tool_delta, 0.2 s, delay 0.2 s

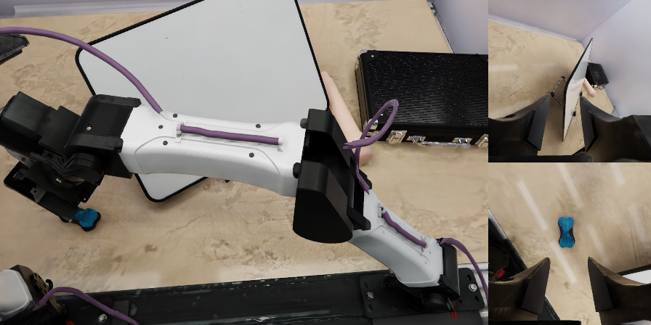R -266 575 279, -57 79 23, 38 1 92, 55. L -338 429 448, 61 12 78, 61 -70 -37, 44. Camera 706, 1 87 50, 100 -1 0

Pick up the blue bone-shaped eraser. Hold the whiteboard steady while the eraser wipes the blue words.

R483500510499493499501 L500500500500500500501
